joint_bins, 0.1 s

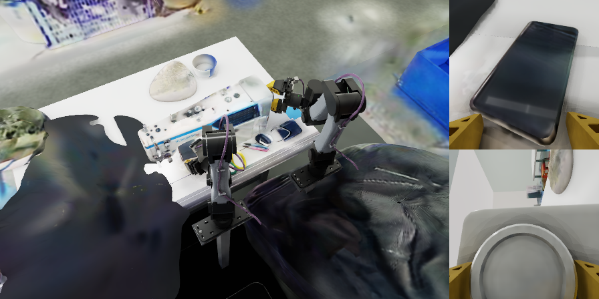R joints -21 91 16 73 -64 89, 325 -173 168, 72 69 -2, -3 0 -100, 77. L joints -24 107 5 67 -34 -20, 293 177 12, 85 22 -47, 24 -97 -2, 65. Camera -317 379 1100, 46 -25 -85, -48 -88 0

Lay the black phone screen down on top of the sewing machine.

128 128 128 127 128 128 175 128 128 128 128 128 128 179
